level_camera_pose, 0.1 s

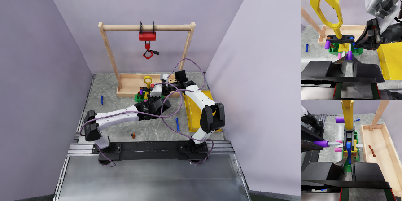R 53 735 519, -94 34 4, 4 0 100, 9. L 24 685 446, 3 32 95, 100 -1 -3, 15. Camera 968, 0 85 53, 100 0 0
R513684380406534504504500600009 L506671361503532595600499497015

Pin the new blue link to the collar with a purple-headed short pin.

R513684380406534504504500600000 L508671363506532595600496495000
